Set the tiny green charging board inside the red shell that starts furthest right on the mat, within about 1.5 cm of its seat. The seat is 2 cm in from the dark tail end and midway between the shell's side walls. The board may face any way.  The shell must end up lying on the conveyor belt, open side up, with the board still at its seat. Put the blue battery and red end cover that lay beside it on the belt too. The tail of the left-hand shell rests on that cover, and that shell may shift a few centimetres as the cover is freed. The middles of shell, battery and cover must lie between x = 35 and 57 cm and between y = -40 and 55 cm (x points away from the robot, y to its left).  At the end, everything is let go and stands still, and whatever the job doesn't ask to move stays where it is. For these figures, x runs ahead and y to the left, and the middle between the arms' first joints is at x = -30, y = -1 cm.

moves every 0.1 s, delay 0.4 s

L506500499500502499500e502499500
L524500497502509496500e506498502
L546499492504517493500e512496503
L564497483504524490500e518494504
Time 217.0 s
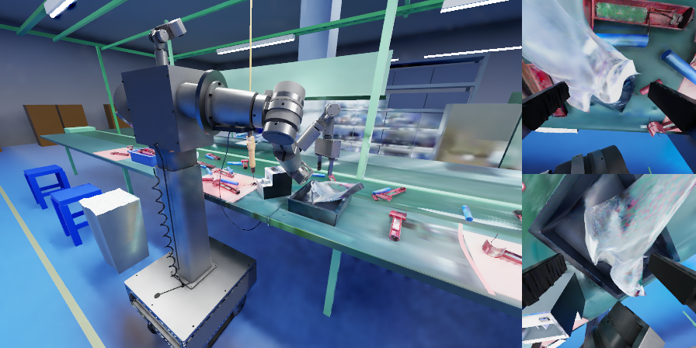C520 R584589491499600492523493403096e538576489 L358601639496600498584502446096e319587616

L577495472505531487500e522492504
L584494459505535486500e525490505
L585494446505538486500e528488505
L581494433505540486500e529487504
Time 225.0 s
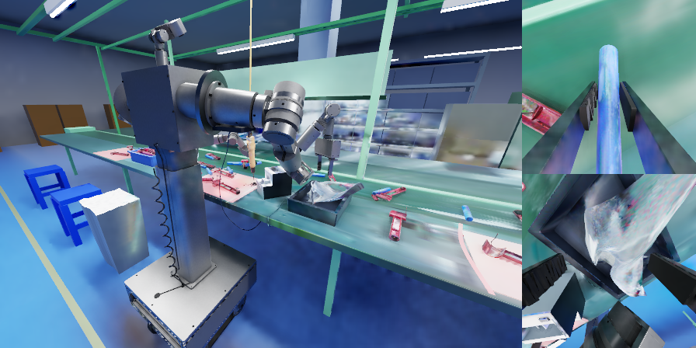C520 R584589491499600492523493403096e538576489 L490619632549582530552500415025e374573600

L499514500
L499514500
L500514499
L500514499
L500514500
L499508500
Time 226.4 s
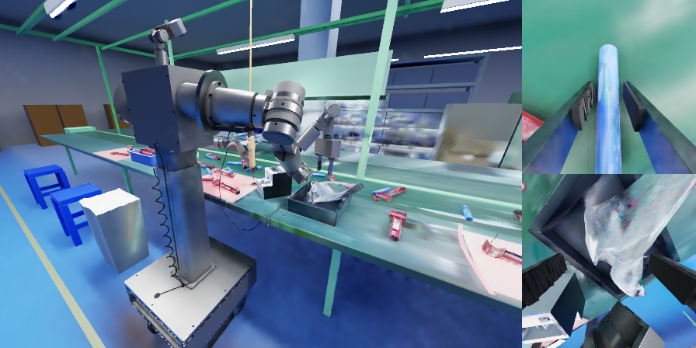C520 R584589491499600492523493403096e538576489 L490629633549582530552500415034e373575597

L501486500
L501486500
L500486500
L500487500
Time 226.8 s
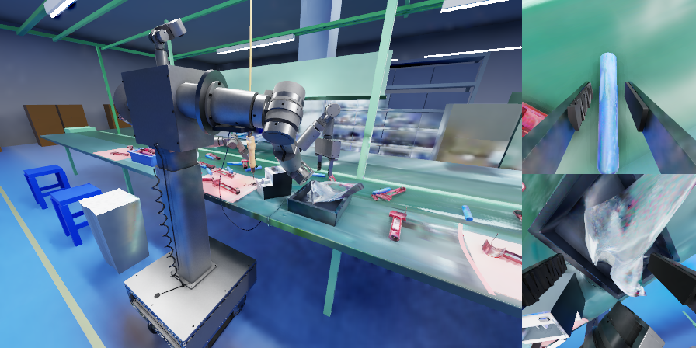C520 R584589491499600492523493403096e538576489 L490625632549582530552500415038e374574598

L500491500
L500497500
hold
hold
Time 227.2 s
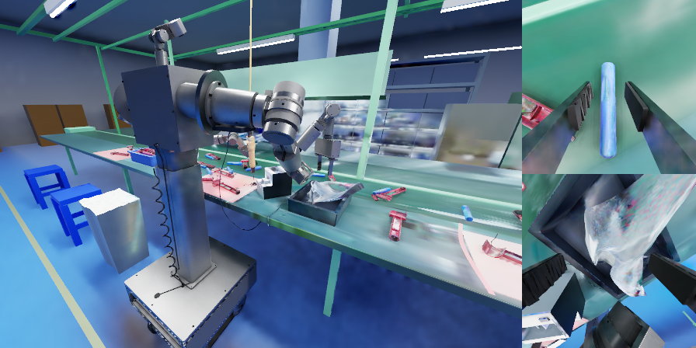C520 R584589491499600492523493403096e538576489 L490619632549582530552500415038e374573599

hold
L502499494499501500500e501499500
L507498477498505502500e506495498
L511497455498510504500e511491496
L513496434497515505500e515488494
L510497420497518508500e519485492
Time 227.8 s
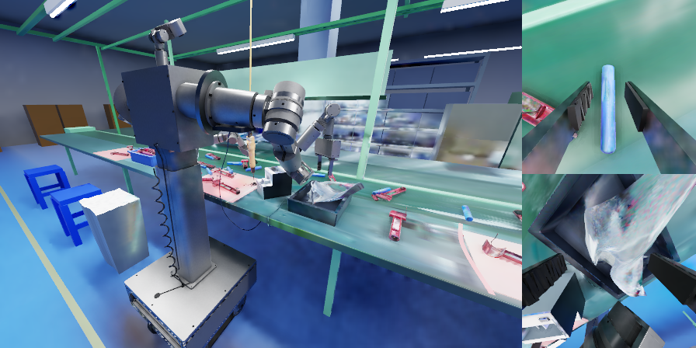C520 R584589491499600492523493403096e538576489 L490617632549582530552500415038e375572600

L503499410498520510500e522481490
L493501406498523511500e521480489
L481505408499524514500e521479487
L470508414501523515500e522478486
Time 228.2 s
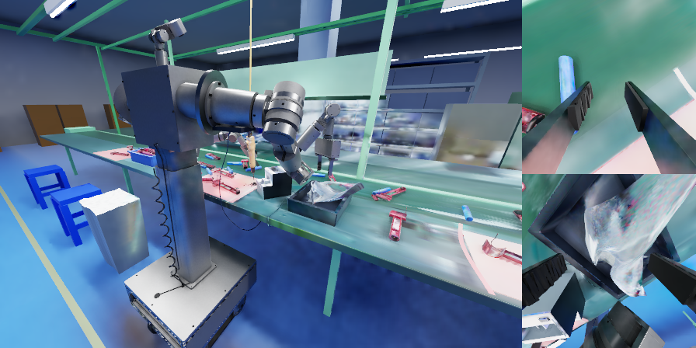C520 R584589491499600492523493403096e538576489 L495616608547587517536499407038e380567598

L462509425502522515500e519479486
L457510439503521516500e518480486
L457510452503518515500e515482486
L462509466503514513500e512486488
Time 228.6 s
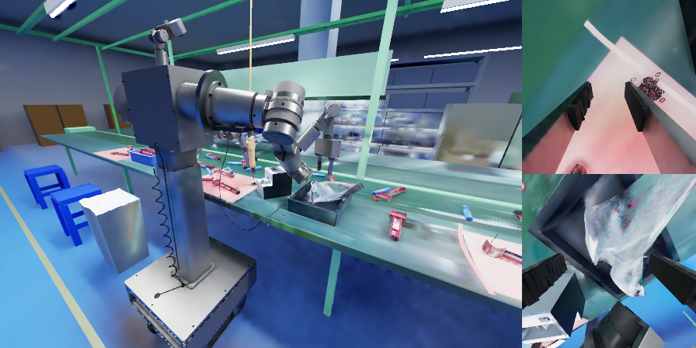C520 R584589491499600492523493403096e538576489 L488618567531595500501500400038e390559593

L471506479503511509500e508489492
L483503489502506505500e504494496
L494501496e502498498
hold
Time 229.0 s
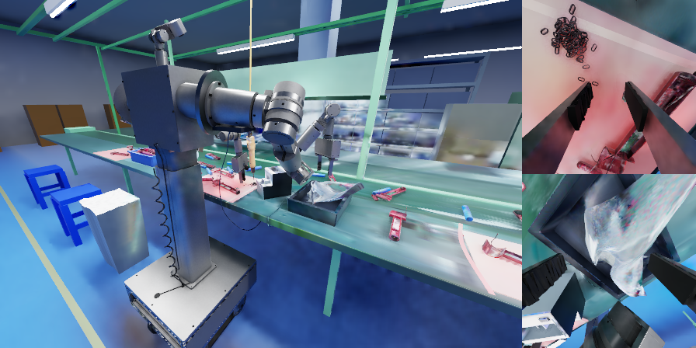C520 R584589491499600492523493403096e538576489 L472622543509600498474500403038e396551587

hold
hold
hold
L500506500500501500477
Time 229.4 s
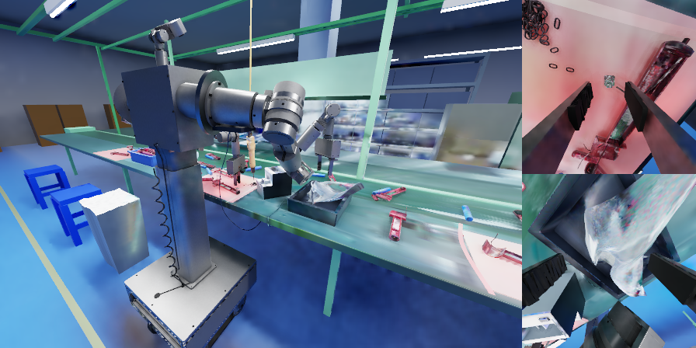C520 R584589491499600492523493403096e538576489 L463624537500600500464500407038e399548585

L500512499500502500477
L500514499500502500493
L500509500
L499506500
L500507500
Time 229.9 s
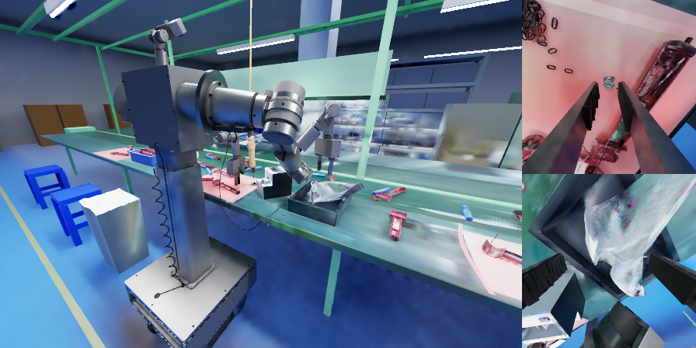C520 R584589491499600492523493403096e538576489 L463626537500600500463500407020e399549585

L500506500
L500503500
L500501500500500500492
L500501500500500500492
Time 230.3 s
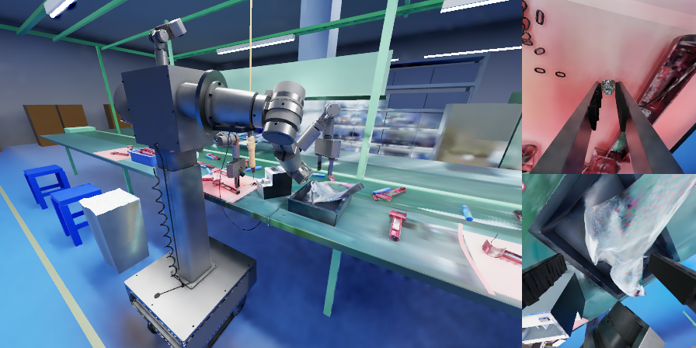C520 R584589491499600492523493403096e538576489 L463629537500600500462500407016e398550584

hold
hold
hold
hold
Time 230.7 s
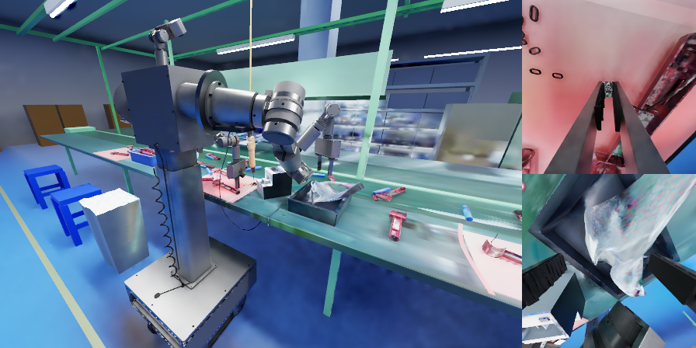C520 R584589491499600492523493403096e538576489 L463631537500600500462500407009e398551583

L500494500
L500488500
L500486500
L500486500
L500487500
L500487500
L501486500e504487504
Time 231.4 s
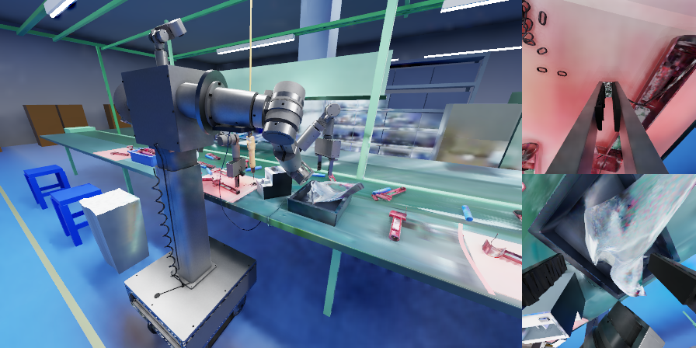C520 R584589491499600492523493403096e538576489 L463628537500600500462500407008e398550584

L501490500e503489504
L501496501
hold
hold
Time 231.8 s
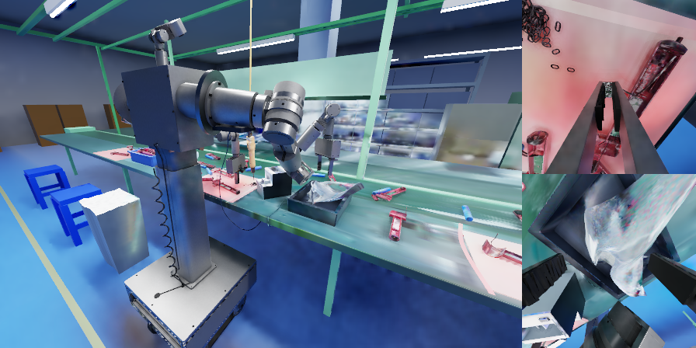C520 R584589491499600492523493403096e538576489 L463622537500600500462500407008e399547585

hold
L500500499500499500500e500501499
L501500497500495500500e500503497
L501500493500491500500e500506493
L501500490500488499500e500509490
L502501487500484499500e499512488
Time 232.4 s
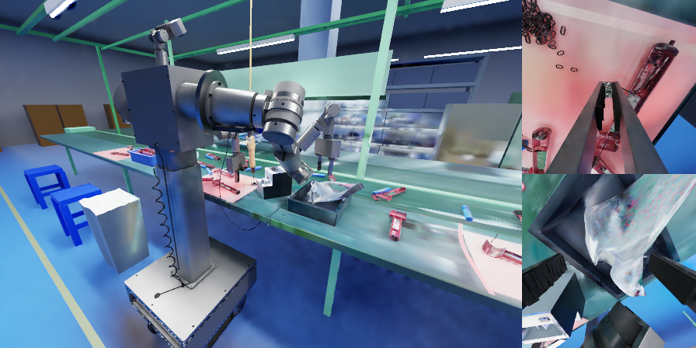C520 R584589491499600492523493403096e538576489 L463620537500600500463500407008e400545586

L502501485500481499500e500513484
L501500484499479499500e499514483
L500500483499477500500e498515481
L500501483499476500500e498515479
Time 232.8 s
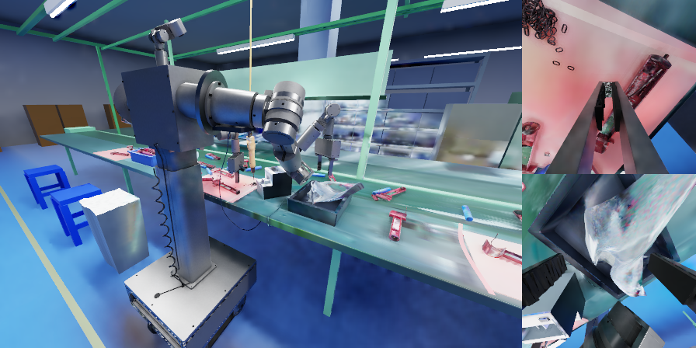C520 R584589491499600492523493403096e538576489 L464620534501600501478501402008e400548582

L499501482499475499500e497515479
L498501483499475500500e497514479
L497501484499476501500e497513478
L496501486499477501500e497512479
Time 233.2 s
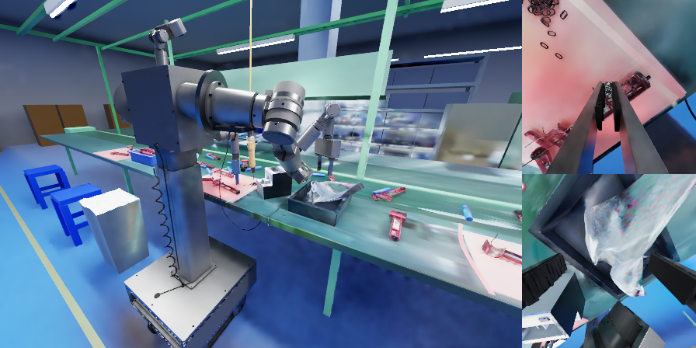C520 R584589491499600492523493403096e538576489 L465620528502600501508501400008e400553576

L496501487499479501500e496510482
L496501489500482501500e497508484
L496501491500485501500e497507487
L497501493499489501500e497505491
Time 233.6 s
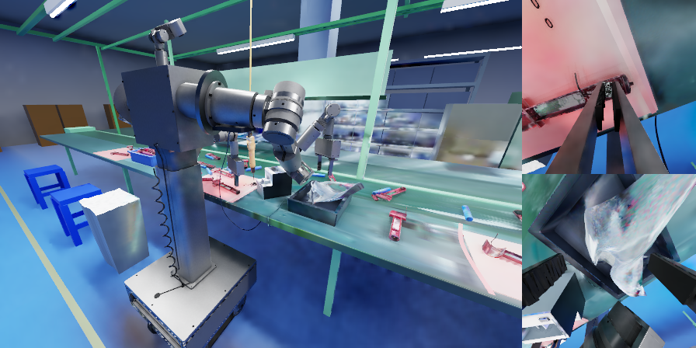C520 R584589491499600492523493403096e538576489 L464620522502600501546500411008e398559566

L498501496499494500500e498503495
Le499501498
hold
hold
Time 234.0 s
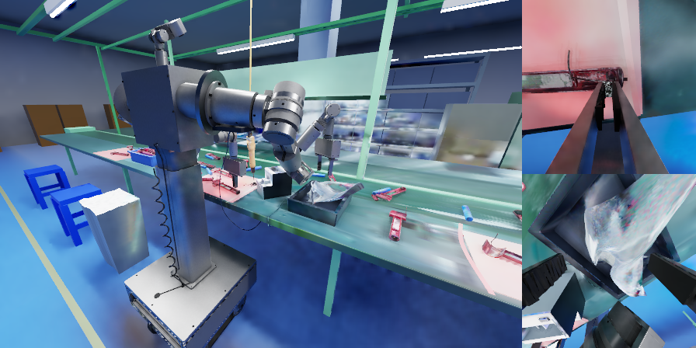C520 R584589491499600492523493403096e538576489 L462621517500600500570500429008e397563559

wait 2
L501505503
L502510506
L502512507
L501507504e503494509
L501507500e504492508
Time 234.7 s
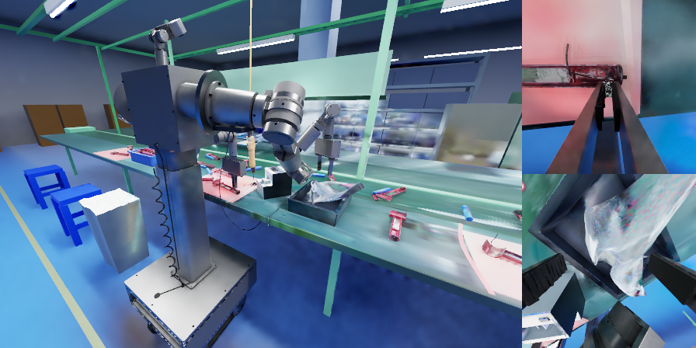C520 R584589491499600492523493403096e538576489 L462621516500600500573500431008e396564559

L503510501
L501508499
L500504499
L500503499e504494504
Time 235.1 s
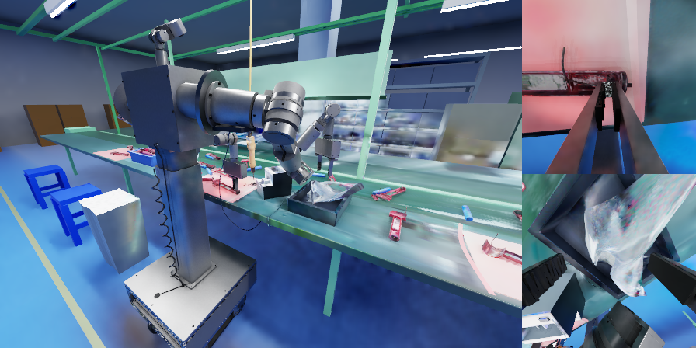C520 R584589491499600492523493403096e538576489 L463625518500600499573499432008e396564561

L500501500500501500505e504492507
L499499503501501500505
L499493502
L499488501
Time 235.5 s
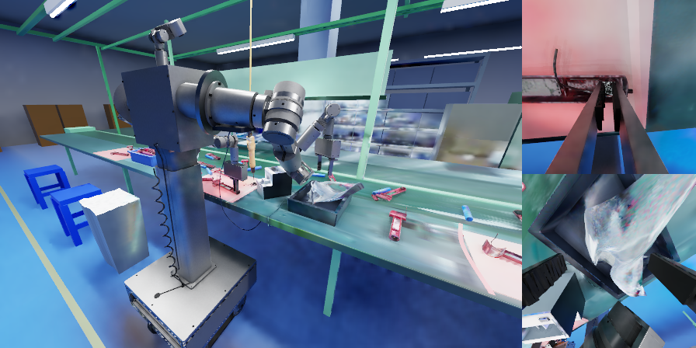C520 R584589491499600492523493403096e538576489 L463628518500600500573500432008e396563561

L500487501
L500487501e506487509
L500487500500500500540e507485509
L501486502501500500540
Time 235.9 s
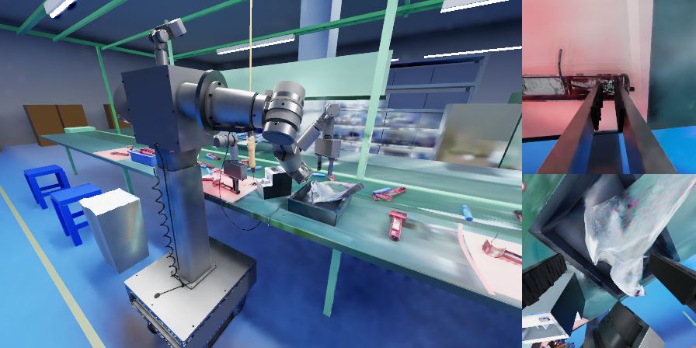C520 R584589491499600492523493403096e538576489 L463626518500600500572500431013e398561564

L501490500500500500519
L501496500500500500505
hold
hold
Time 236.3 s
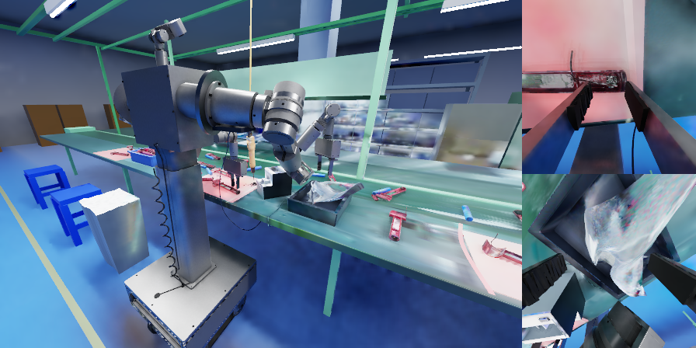C520 R584589491499600492523493403096e538576489 L463621518500600500572500431046e400557566

hold
L500500501500501499500e499501503
L502500503500505498500e499500507
L505500506500511496500e499498513
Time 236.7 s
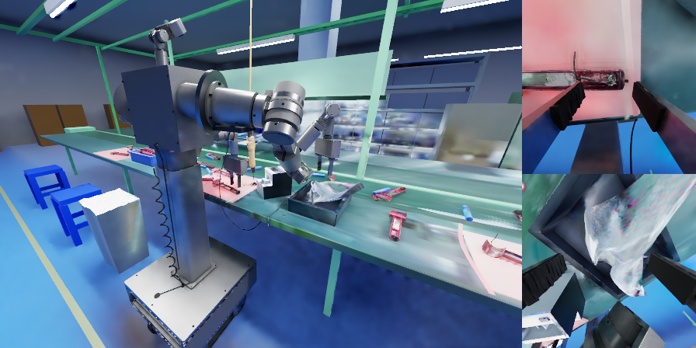C520 R584589491499600492523493403096e538576489 L463619518500600500572500431058e400555566

L506500509500516494500e497497520
L506500512500520494500e496496525
L505500513500524493500e496494528
L502500513501526492500e494493532
L499501514502528493500e493492533
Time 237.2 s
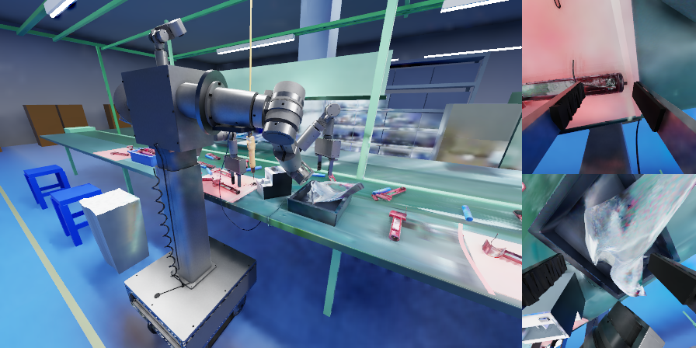C520 R584589491499600492523493403096e538576489 L464619520505600500563497422058e400555571

L495501514502530493500e491491534
L491501513502531493500e489490536
L487502513502531494500e488488535
L483503512502530494500e487488534
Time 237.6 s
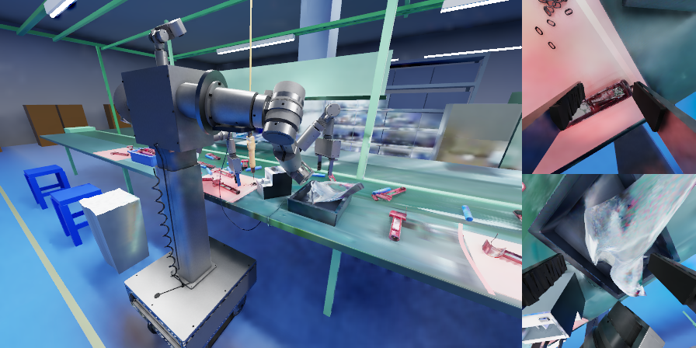C520 R584589491499600492523493403096e538576489 L466619524514599497534492406058e398553581

L480502510502528495500e486488532
L479502509501526496500e486489528
L479502507501524496500e486490526
L479501505501520496500e488491522
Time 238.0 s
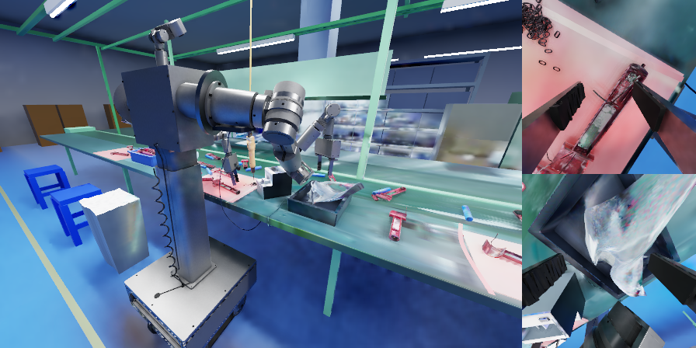C520 R584589491499600492523493403096e538576489 L462619529522597489479494402058e393548598

L482500503500516497500e489492518
L486500503500511498500e492494513
L492500502500506499500e495497508
L497501501e498499503
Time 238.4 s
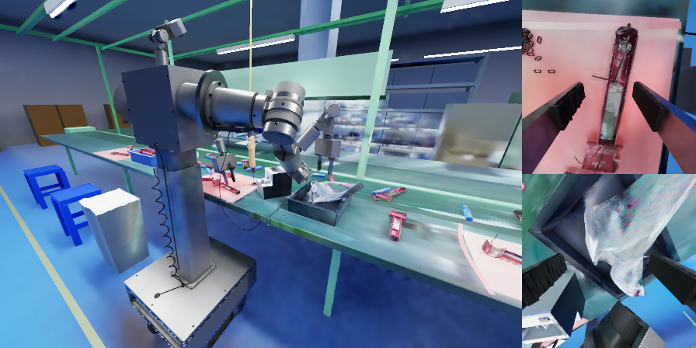C520 R584589491499600492523493403096e538576489 L453620532523596482442499418058e387543609

hold
hold
hold
hold
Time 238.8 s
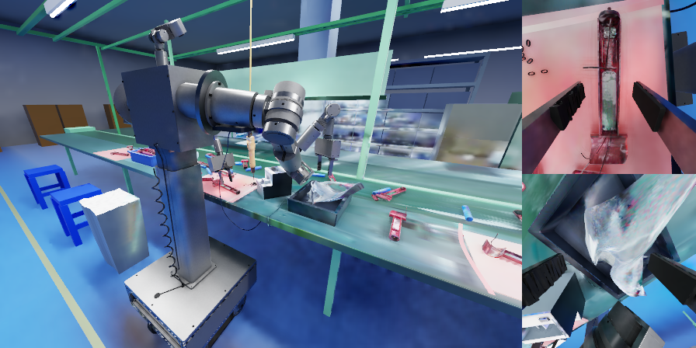C520 R584589491499600492523493403096e538576489 L448620533522595479431500427058e384541614

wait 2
L500506500500500500490
L500511500500500500490
L499513501
L499510501
L500510500500500500488
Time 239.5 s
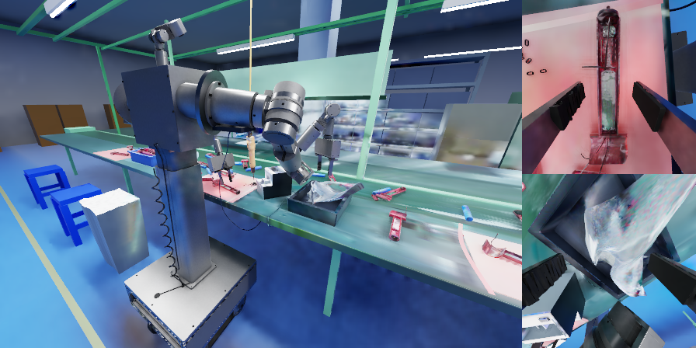C520 R584589491499600492523493403096e538576489 L448621533522595479431500427054e384541614

L500513500500500500488e495515497
L499514500e495516497
L499509499
L499503500500500500493
